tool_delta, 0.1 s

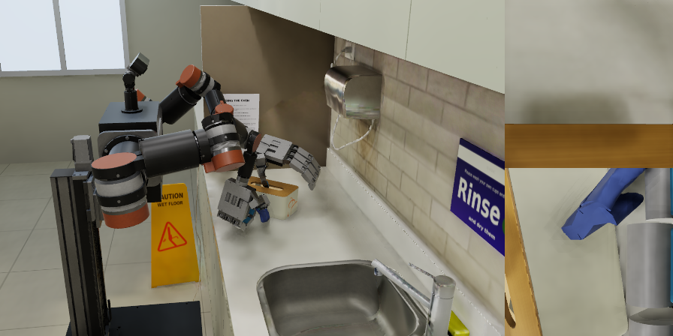R 17 770 1674, 46 26 85, 73 -66 -19, 0, tips -97 -78 126, -87 -93 122, -50 -87 90, -26 -103 87. L 109 727 1838, 9 92 39, 99 -12 5, 143, tips -103 37 147, -157 205 126, -125 219 128, -95 235 127. Camera 840, 0 34 94, 100 0 0

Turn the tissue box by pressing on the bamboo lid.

R492509485502501495500t500499499i500500500m500500500r500500500 L500500500500500500501t500500500i500500500m500500500r500500500
